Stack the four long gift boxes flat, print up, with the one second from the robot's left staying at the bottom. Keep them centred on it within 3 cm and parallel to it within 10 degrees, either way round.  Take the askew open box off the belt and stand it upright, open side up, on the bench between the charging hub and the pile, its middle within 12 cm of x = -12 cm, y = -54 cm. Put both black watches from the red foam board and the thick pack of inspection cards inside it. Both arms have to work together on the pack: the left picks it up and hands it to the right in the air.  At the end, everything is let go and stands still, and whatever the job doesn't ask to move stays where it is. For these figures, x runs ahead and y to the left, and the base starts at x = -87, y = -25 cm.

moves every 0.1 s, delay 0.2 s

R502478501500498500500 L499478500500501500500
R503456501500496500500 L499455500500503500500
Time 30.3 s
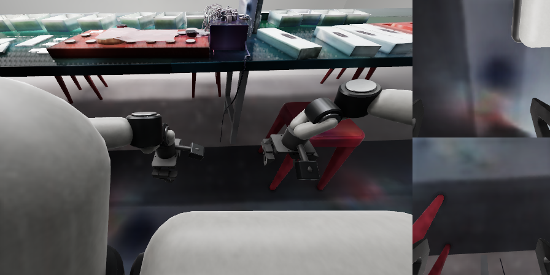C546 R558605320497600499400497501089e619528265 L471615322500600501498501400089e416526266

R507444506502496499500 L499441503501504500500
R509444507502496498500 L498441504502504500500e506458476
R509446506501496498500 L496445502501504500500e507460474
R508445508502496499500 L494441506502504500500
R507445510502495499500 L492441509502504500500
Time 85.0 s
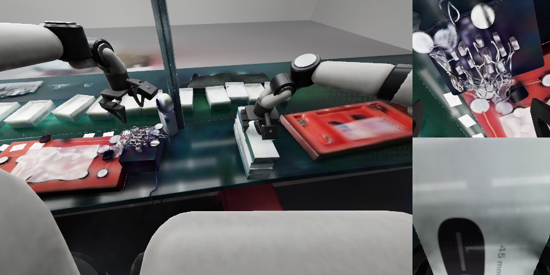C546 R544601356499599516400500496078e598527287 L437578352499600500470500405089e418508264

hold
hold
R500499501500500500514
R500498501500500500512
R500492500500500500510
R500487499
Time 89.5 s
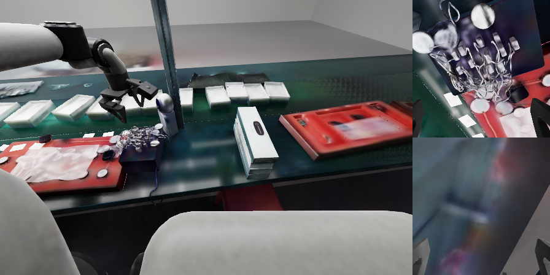C546 R653578259500600500458500591088e602509203 L437578352499600500470500405089e418508264

hold
B501505500
B501510500
B501515500
B501518500
B501519500
B501519500
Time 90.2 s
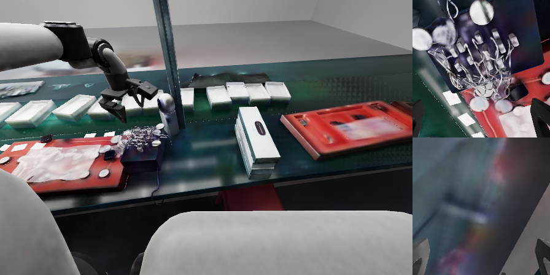C546 R652577259499600500458500591088e601509203 L436578352499600500470500405089e417508264

B502519500
B502519500
B502519500
B502519500
B501519500
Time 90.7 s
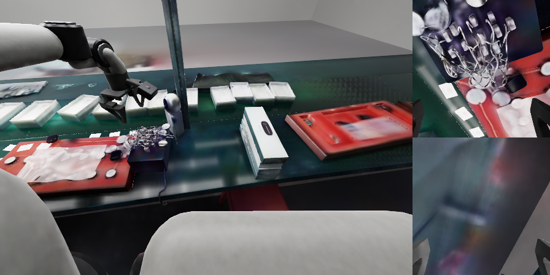C546 R652580259499600500458500591088e601512204 L435581352499600500470500405089e417511264

B501519500
B501519499
B502519500
B502519500
B502519500
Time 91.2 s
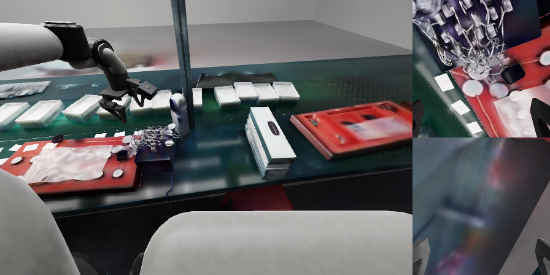C545 R654579262499600500458500591088e603511207 L438580355499600500470500405089e420509268

B502519500
B501519500
B501519499
B501519499
B502519500
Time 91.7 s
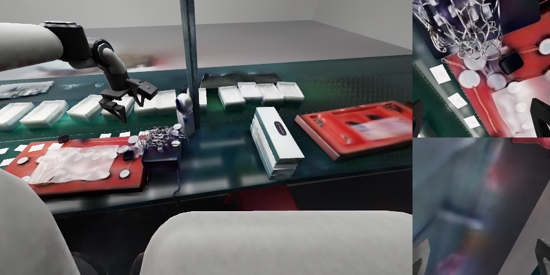C545 R652579266499600500458500591088e600511211 L436580360499600500470500405089e417510272

B502519500
B502519500
B502519500
B501519500
B501519500
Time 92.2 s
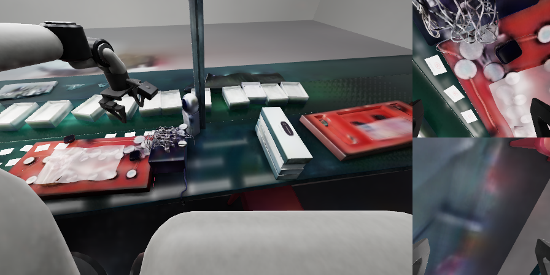C546 R653577260499600500459500591088e601509205 L438578356499600500469500405089e418508268

B501519500
B502519499
B502519499
B502519500
B502519500
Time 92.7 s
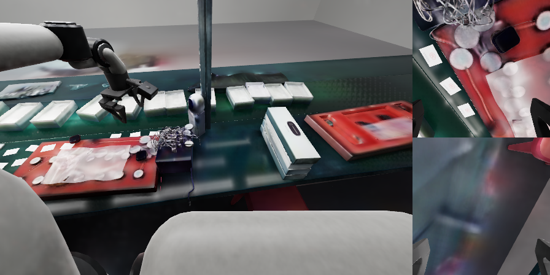C546 R654583260499600500458500591088e603515204 L438584354499600500469500405089e420513266

B501519500
B501519500
B501519500
B502519500
B502519500
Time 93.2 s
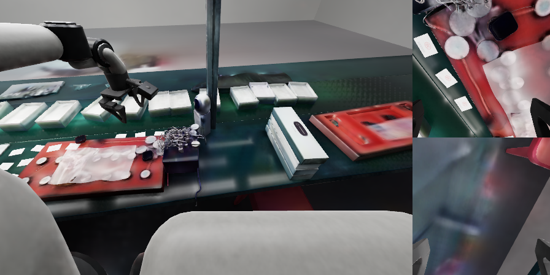C546 R654578263499600500457500590088e604510207 L437579354499600500471500404089e419508267

B502519500
B502519500
B502519499
B502519499
B502519500
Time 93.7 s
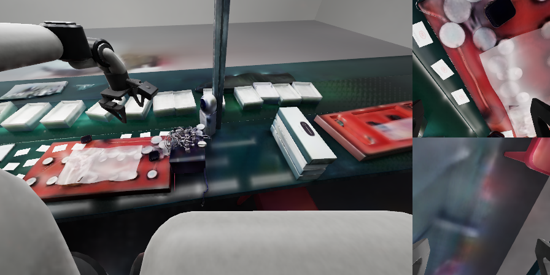C546 R655579261499600500457500590088e604511205 L438580353499600500471500404089e420509265

B501519500
B501519500
B501519499
B502519499
B502519500
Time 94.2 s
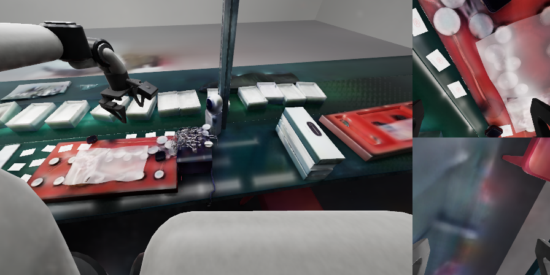C546 R653577262499600500458500591088e602509207 L438578356499600500470500405089e419508269

B504518500
B507517500
B509516500
B510516500
B511516500
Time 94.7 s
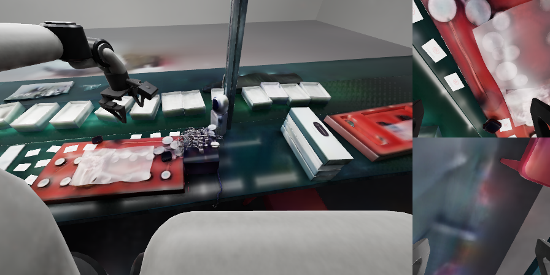C545 R648574263499600500459500591088e596506208 L433575358499600500469500405089e413504270

B511516500
B511516500
B511516500
B511516500
B511516500
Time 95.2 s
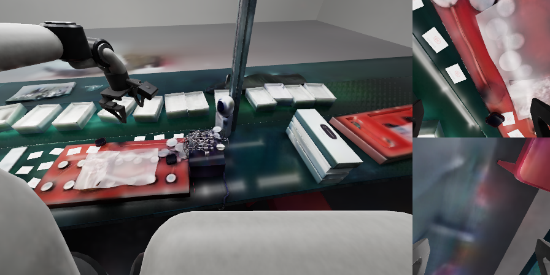C546 R654578262499600500458500591088e603510207 L438579356499600500470500405089e419508268

B511516500
B511516500
B511516500
B511516500
B511516500
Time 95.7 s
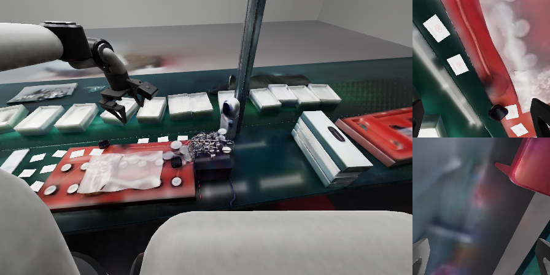C545 R654579265499600500458500591088e603511210 L438580358499600500470500405089e419510270

B511516500
B511515500
B511515500
B511515500
B511516500
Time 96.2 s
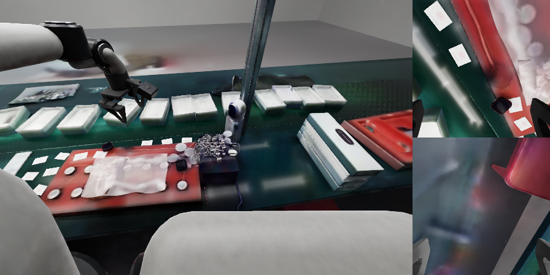C547 R654580264499600500457500590088e604512208 L437581354499600500471500404089e419511266

B511516500
B511516500
B511516500
B511516500
B511516500
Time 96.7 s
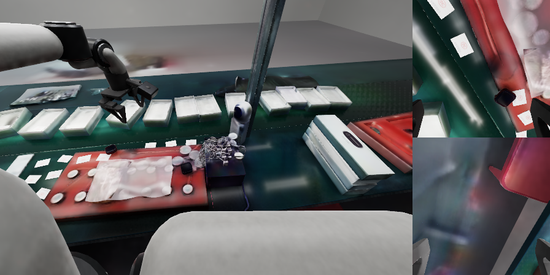C546 R651578263499600500458500591088e600509207 L435578356499600500470500405089e417508268

B510516500
B510516500
B510516500
B511516500
B511516500
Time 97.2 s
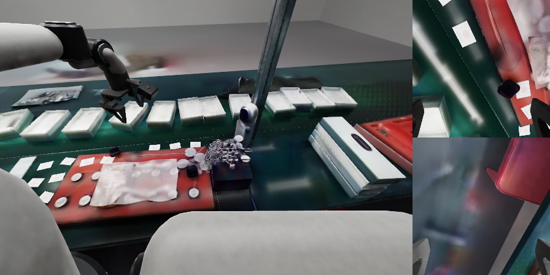C546 R652579263499600500458500591088e601511208 L436580357499600500470500405089e417510269

B511516500
B511516500
B511516500
B511516500
B511516500
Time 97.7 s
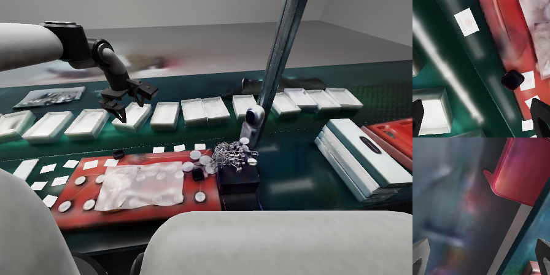C545 R653577261499600500458500591088e602509206 L438578356499600500469500405089e419507268

B511516500
B511516500
B511515500
B511515500
B511515500
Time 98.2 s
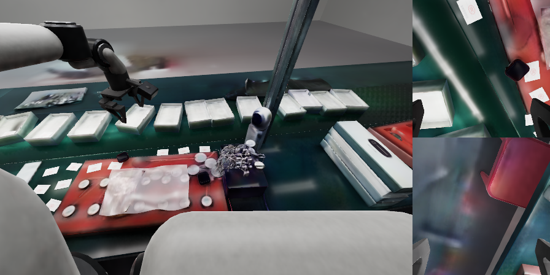C546 R653577263499600500458500591088e602509207 L437578356499600500470500405089e418508268

B511516500
B511516500
B511516500
B511516500
B511516500
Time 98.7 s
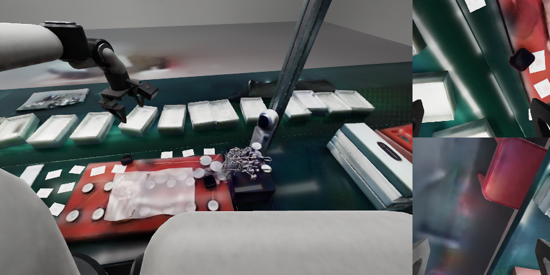C546 R652577257499600500458500591088e601509202 L437578351499600500470500405089e418507263

B511516500
B511516500
B511516500
B511516500
B511516500
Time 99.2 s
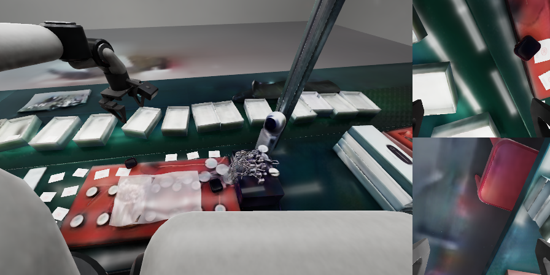C545 R655581265499600500458500591088e605513209 L439582358499600500470500405089e421512270

B511516500
B511516500
B511516500
B511516500
B511516500
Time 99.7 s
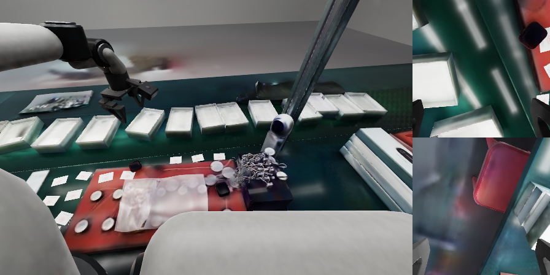C546 R658579261499600500457500591088e607511205 L441580353499600500470500404089e423509265

B511516500
B511516500
B511516500
B511516500
B508511500
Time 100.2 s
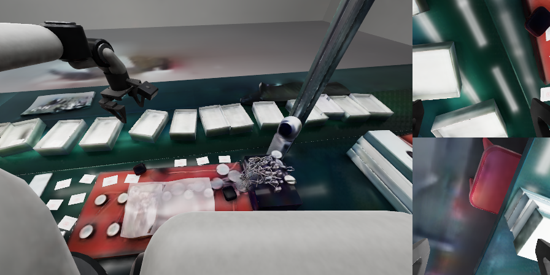C546 R654578264499600500458500591088e603510208 L437579357499600500470500405089e419509269

B505507500
hold
hold
hold
hold
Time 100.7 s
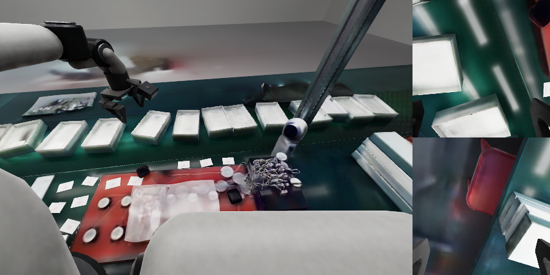C546 R655578263499600500457500590088e604510207 L437579354499600500471500404089e420510268

L497507506500499500500e500504505
L489526520501497500500e501516519
L481552533501495501500e502533532
L480573531499494500500e504545537
L486578521497495499500e506546532
L493558509497496499500e505534521
L500525504e502515508
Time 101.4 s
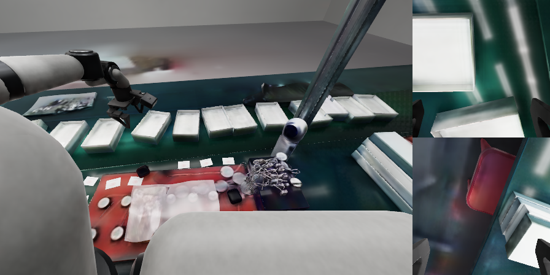C546 R655578263499600500457500590088e604510207 L428603366498600500480499402089e421521277

L502501504
L500493506
L499496503
L499496503
L499496503
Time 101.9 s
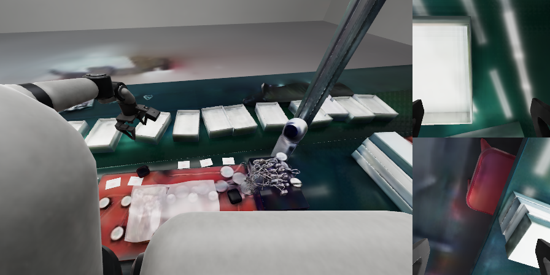C546 R655578263499600500457500590088e604510207 L428610366499600498481498402089e422528281

L499496503
L499497502
L500498501
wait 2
L501508501500500500461
L502516501500500500461
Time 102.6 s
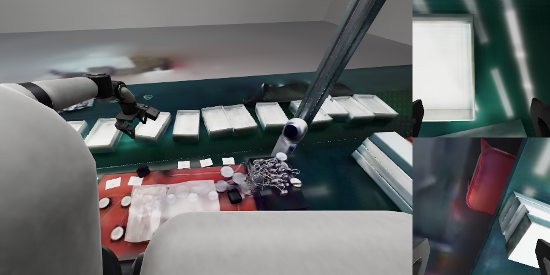C546 R655578263499600500457500590088e604510207 L428610367499600499481499402082e422529282

L503519500500500499476
L504520498
L502517498
L502513499
L502511499
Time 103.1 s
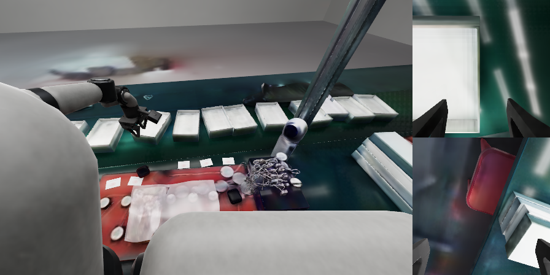C546 R655578263499600500457500590088e604510207 L428615368499600500481500402049e422531283

L502510498
L501510498
L501510498
L502510498
L502508498
